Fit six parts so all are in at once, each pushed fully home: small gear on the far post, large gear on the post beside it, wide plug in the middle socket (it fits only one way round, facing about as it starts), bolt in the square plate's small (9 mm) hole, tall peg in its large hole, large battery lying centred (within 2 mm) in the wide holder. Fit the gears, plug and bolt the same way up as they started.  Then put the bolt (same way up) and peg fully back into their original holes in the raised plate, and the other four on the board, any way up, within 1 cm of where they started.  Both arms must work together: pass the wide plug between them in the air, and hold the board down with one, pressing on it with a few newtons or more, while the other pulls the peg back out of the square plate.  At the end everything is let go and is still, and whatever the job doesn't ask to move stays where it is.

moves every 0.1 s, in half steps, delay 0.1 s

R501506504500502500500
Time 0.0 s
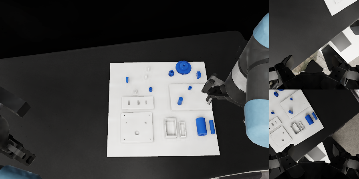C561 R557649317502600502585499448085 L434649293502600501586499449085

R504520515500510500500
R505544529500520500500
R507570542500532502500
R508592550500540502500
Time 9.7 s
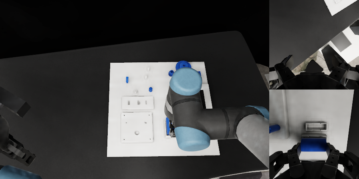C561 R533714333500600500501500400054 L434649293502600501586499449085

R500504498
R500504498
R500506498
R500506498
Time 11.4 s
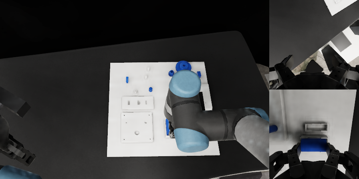C561 R533717333500600500501500400055 L434649293502600501586499449085

R500504498
R500500500
hold
R500498500
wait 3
R500498500500500500514
R500498500500500500514
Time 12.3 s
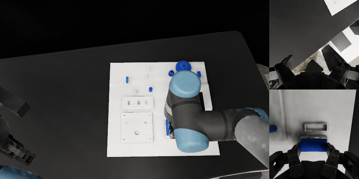C561 R533717333500600500501500400055 L434649293502600501586499449085

R500494500500500500514
R500492500500500500509
R500484502
R500478502
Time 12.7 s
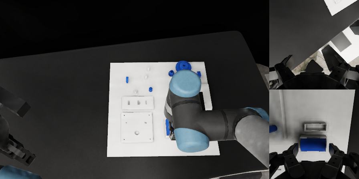C561 R533716333500600499501499400068 L434649293502600501586499449085

R503464509502500500468
R506456515502500500468
R506468515502500500469
R503486509500500500484
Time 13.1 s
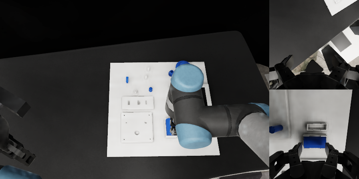C561 R533710334500600500501500400038 L434649293502600501586499449085

hold
hold
hold
hold
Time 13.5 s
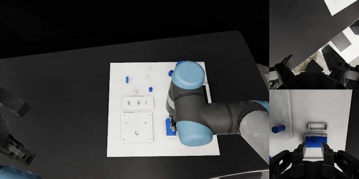C561 R533709335500600500501500400036 L434649293502600501586499449085

R501498506500496500500
R507498519500488500500
R512496538500476500500
R520496554500464500500
R524496565500456500500
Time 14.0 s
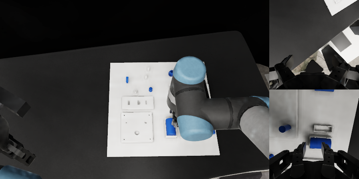C561 R535709341500600500515500401036 L434649293502600501586499449085

R529496570500452500500
R529498568500454500500
R528498561498458500500
R524500549498466500500
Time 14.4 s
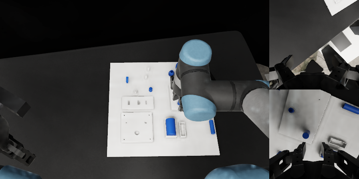C561 R540708353500600500543500410036 L434649293502600501586499449085

R517500531498478500500
R508502511500490500500
hold
hold
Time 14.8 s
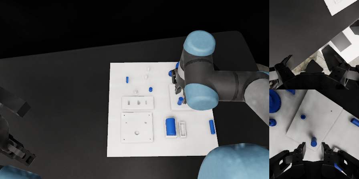C561 R542708357500600500552500414036 L434649293502600501586499449085

hold
hold
R500510500
R500518498
R500524498
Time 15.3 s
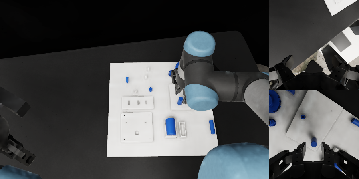C561 R542709357500600500552500414036 L434649293502600501586499449085

R500526498
R500526500
R500526498
R500526498
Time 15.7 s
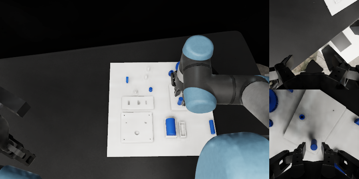C561 R542713357500600500552500414036 L434649293502600501586499449085

R500526498
R500522498
R500516498
R500510498
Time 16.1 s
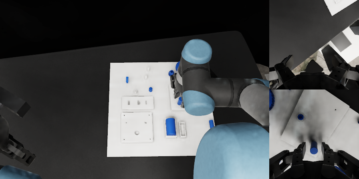C561 R543717357500600500552500414036 L434649293502600501586499449085

R500508498
R498506498
R498504498
hold
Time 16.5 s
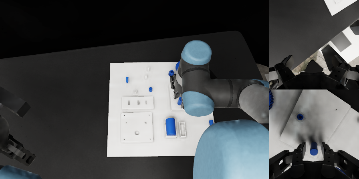C561 R542717357500600500551500414036 L434649293502600501586499449085

hold
R500500498500500500464
R500498498500500500464
R500496498500500500465
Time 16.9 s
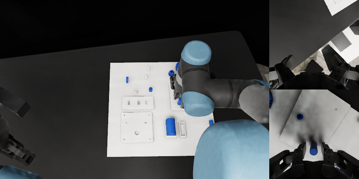C561 R542718357500600500551500414020 L434649293502600501586499449085

R500496500500500500480
R500496500500500500485
R500496502500500500485
R500492502500500500485
R500490502
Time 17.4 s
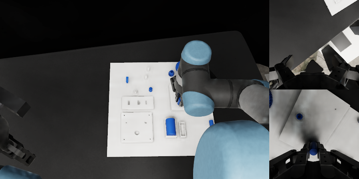C561 R542717357500600499551499414015 L434649293502600501586499449085

R500488502
R500486502
R500482502
R500482502
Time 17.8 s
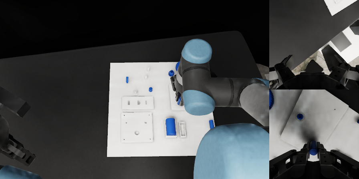C561 R542715357500600499551499414015 L434649293502600501586499449085

R500480502
R500480502
R494468499
R487458494
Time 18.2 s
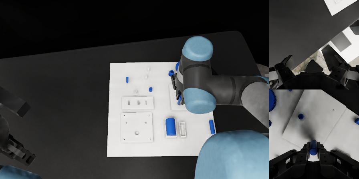C561 R542712356500600499551499414015 L434649293502600501586499449085

R488466496
R494482499
R500494502
R500496502
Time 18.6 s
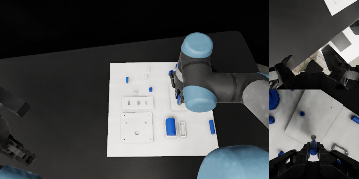C561 R541708356500600499551499414015 L434649293502600501586499449085

R500496502
R500496502
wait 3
R473502490500492500490
R412512455500470500490
R343522409500442500490
R311530370500426500490
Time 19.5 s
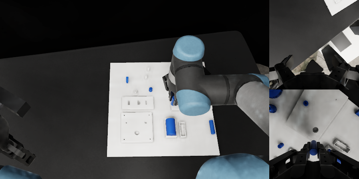C561 R527710349500600499565499424015 L434649293502600501586499449085

R328528360500428500490
R384520392500448500490
R448510445500476500490
R488504486500494500490
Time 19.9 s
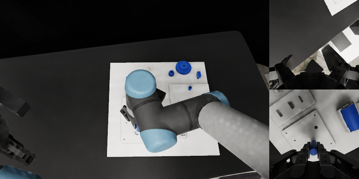C561 R503713329500600500587500451015 L434649293502600501586499449085

hold
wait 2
R500504498
R500506498
R500508498
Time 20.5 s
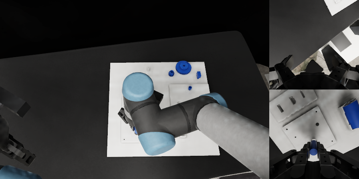C561 R503714329500600500587500451015 L434649293502600501586499449085

R500508498
R500506498
R500506498
R500508498
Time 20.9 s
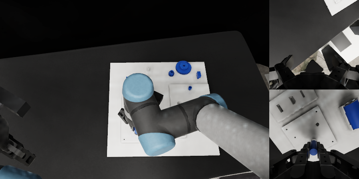C561 R503714329500600500587500451015 L434649293502600501586499449085

R500508498
R500506498
R500506498
R500506498
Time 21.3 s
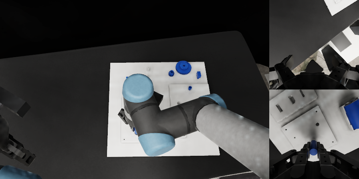C561 R503715329500600500587500451015 L434649293502600501586499449085

R500506498
R500506498
R500506498
R500506498
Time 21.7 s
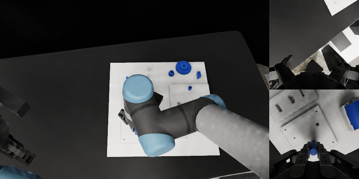C561 R503716329500600500587500451015 L434649293502600501586499449085

R500506498
R500506498
R500506498
R500506498
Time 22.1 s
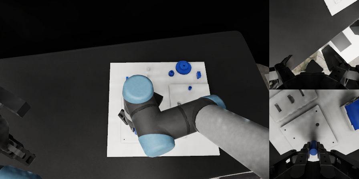C561 R503716329500600500587500451015 L434649293502600501586499449085

R500508498
R500506498
R500506498
R500504500
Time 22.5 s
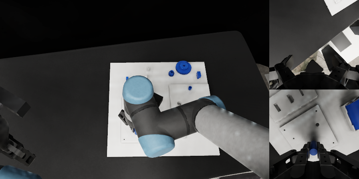C561 R503717329500600500587500451015 L434649293502600501586499449085

R500506500
R500504500
R500504500
hold
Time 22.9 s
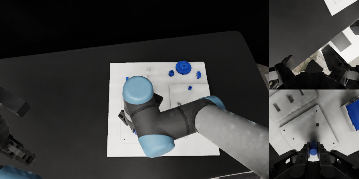C561 R503718329500600500587500451015 L434649293502600501586499449085

R500504498
R500504498
R500504498
R500500500
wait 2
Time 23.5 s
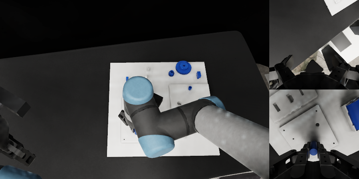C561 R503718329500600500587500451015 L434649293502600501586499449085

hold
hold
R500500500500500500514
R500500500500500500514
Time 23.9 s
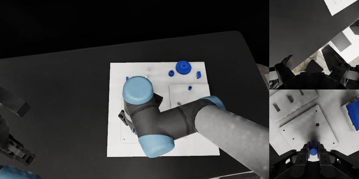C561 R503718329500600500587500451015 L434649293502600501586499449085

R500496500500500500514
R500492500500500500507
R500476500
R500460502
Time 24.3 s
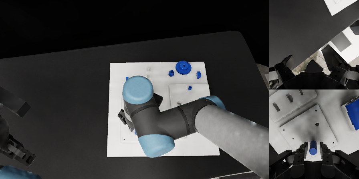C561 R503717328500600499587499451028 L434649293502600501586499449085

R500450502
R500448502
R505448507
R510448514
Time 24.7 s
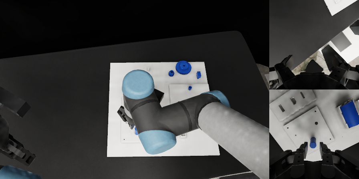C561 R503708328500600499587499451028 L434649293502600501586499449085

R508466511
R503484507
R500496502
R500496502
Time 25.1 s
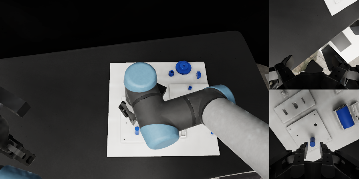C561 R504704330500600499587499451028 L434649293502600501586499449085

R500496502
R500496502
R500496502
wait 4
R510502514
R536506551500498500500
R577514598500494500500
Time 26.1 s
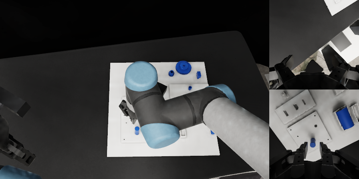C561 R507704333500600500587500452028 L434649293502600501586499449085

R618524635500492500500
R652532651500492500500
R673536646500492500500
R674536624500492500500
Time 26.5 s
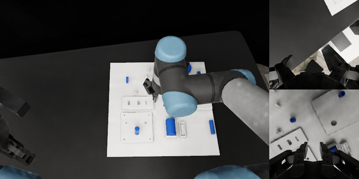C561 R532708359500600500590500456028 L434649293502600501586499449085

R651532592500492500500
R602524555
R547514524
R511506506
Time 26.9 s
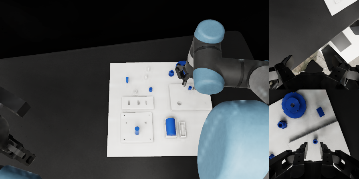C561 R553712371500600500591500459028 L434649293502600501586499449085

R500504500
R500504500
R500504500
R498504500
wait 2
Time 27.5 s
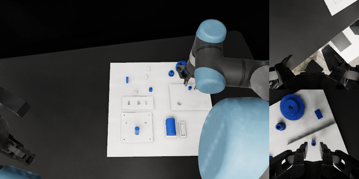C561 R553713372500600500591500459028 L434649293502600501586499449085

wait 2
R500508500
R500514500
R500520498
R500520498
R501520496
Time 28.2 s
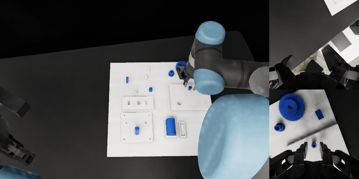C561 R553715372500600500591500459028 L434649293502600501586499449085

R500516498
R501512496
R501508496
R501504496
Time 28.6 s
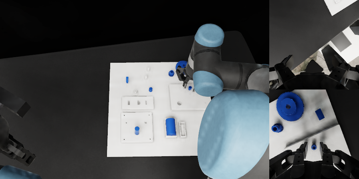C561 R553717372500600500591500459028 L434649293502600501586499449085

R501502496
R501502496
R501502496
R500500498498500500472
R500496498498500500472
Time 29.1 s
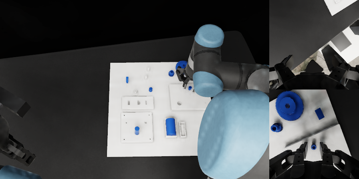C561 R553718372500600500591500459027 L434649293502600501586499449085

R500496500500500500473
R500496502500500500487
R500496502500500500489
R500494502500500500489
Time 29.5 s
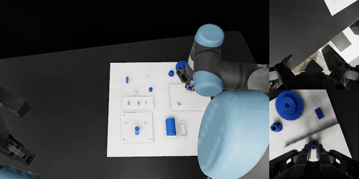C561 R553717371500600499591499459011 L434649293502600501586499449085

R500494502502500500489
R500492502
R500486502
R500484502
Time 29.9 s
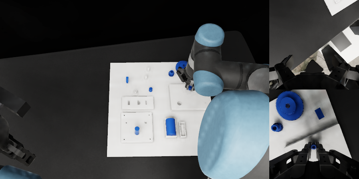C561 R553717371500600500591500459011 L434649293502600501586499449085

R500480502
R500480502
R499478504
R499478504
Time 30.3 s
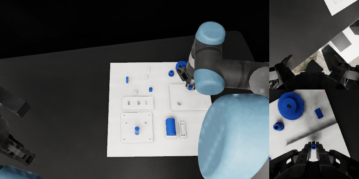C561 R553714371500600499591500459011 L434649293502600501586499449085

R494466499
R489454494
R488464496
R494480499
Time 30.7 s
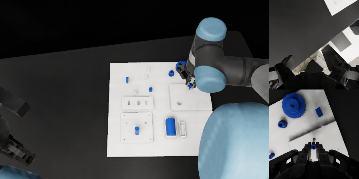C561 R552709370500600499591500459011 L434649293502600501586499449085

R498494502
R500494502
R500496502
R498496502
R498496502
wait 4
R472502485500496500490
R404512446500484500490
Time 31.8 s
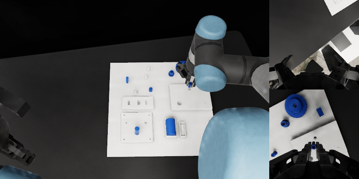C561 R551708370500600500591500460011 L434649293502600501586499449085

R327522391500472500490
R292528344500462500490
R316528334500464500490
R379520373500474500490
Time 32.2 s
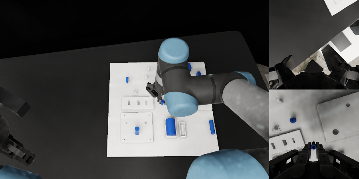C561 R518712346500600500598500479011 L434649293502600501586499449085

R447510439500488500490
R488504484
hold
hold
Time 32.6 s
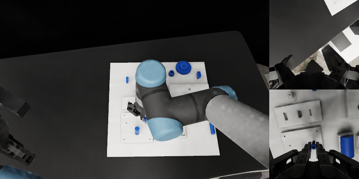C561 R511714338500600500599500485011 L434649293502600501586499449085

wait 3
R502504498
R502506498
R500506498
R500506498
R500506498
R500506498
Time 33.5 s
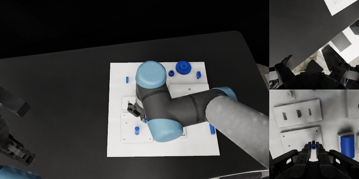C561 R511714338500600500599500485011 L434649293502600501586499449085

R500506498
R500508498
R500508498
R500506500
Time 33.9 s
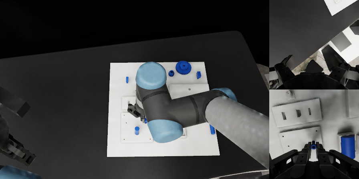C561 R511715338500600500599500485011 L434649293502600501586499449085

R500504500
R500504500
R500504500
R500504500
R500506500
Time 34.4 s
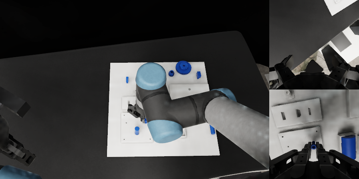C561 R511716338500600500599500485011 L434649293502600501586499449085

R500504500
R500504498
R500504498
R500506500
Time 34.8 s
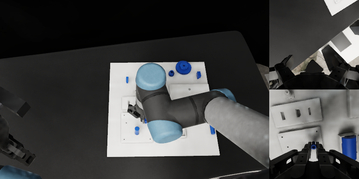C561 R511716338500600500599500485011 L434649293502600501586499449085

R500506500
R500506498
R500504498
R500504500
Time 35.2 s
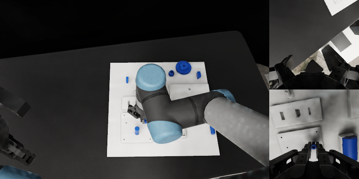C561 R511717338500600500599500485011 L434649293502600501586499449085

R500504500
R500504498
R500504498
hold
